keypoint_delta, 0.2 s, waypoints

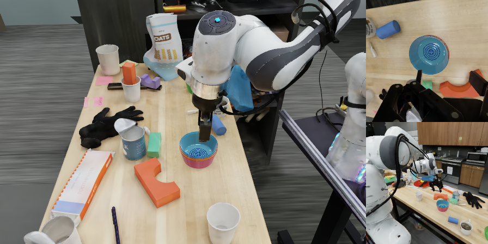R 53 541 667, -3 97 26, -5 26 -97, 82. Camera 716, 0 61 79, 100 1 0

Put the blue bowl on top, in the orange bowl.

R502495496508501502512501490
